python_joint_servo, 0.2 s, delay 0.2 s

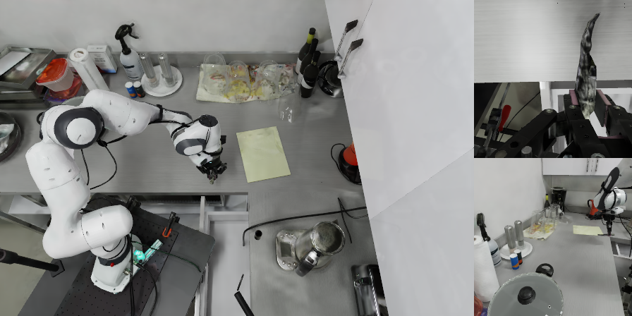R joints 42 37 -62 -133 37 135 113, 412 -210 97, -21 -6 -98, 32 -95 -1, 22. Camera -43 -504 1328, 42 16 -89, 35 -93 0
arm.servo_j([0.729, 0.647, -1.090, -2.329, 0.640, 2.349, 1.979])
arm.gripper.move(0.022)

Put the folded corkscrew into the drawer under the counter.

arm.servo_j([0.762, 0.757, -1.162, -2.393, 0.807, 2.369, 2.426])
arm.gripper.move(0.021)
